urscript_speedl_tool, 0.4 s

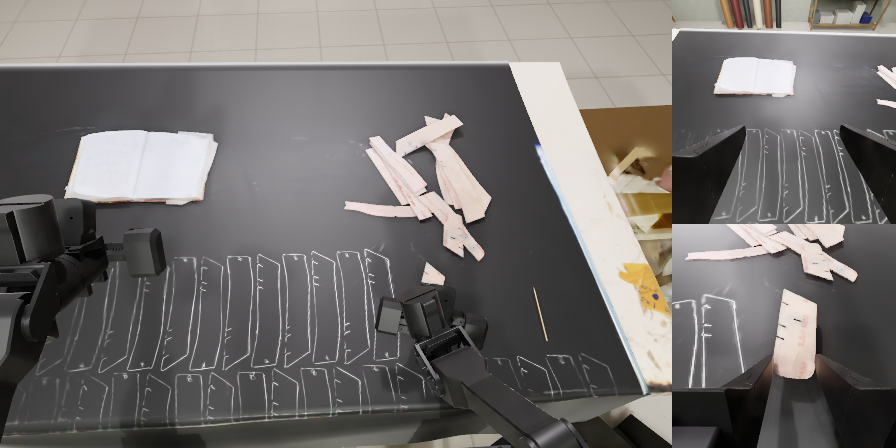R 169 813 312, 12 70 70, 98 3 -20, 36. L -326 569 326, -3 65 76, 100 -1 5, 86. Camera 851, 0 85 52, 100 0 0

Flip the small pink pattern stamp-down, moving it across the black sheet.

speedl(in_tool([0.119, 0.098, 0.033, 0.17, 0.02, 0.63]), a=5) # right
rq_move(154) # right
speedl(in_tool([0.000, 0.000, 0.000, 0.00, 0.00, 0.00]), a=5) # left
rq_move(0) # left
